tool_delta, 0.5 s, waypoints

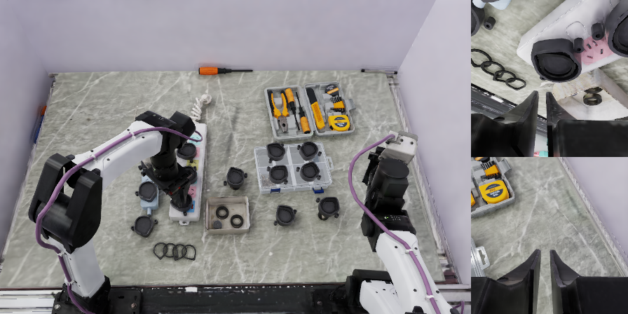R 370 812 470, 36 29 89, 93 -7 -36, 11. L -131 892 402, -2 100 -9, 70 8 71, 8. Camera 976, 1 86 51, 100 -1 0

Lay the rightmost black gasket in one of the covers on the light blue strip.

R500500500500500500499 L439446511495506551501
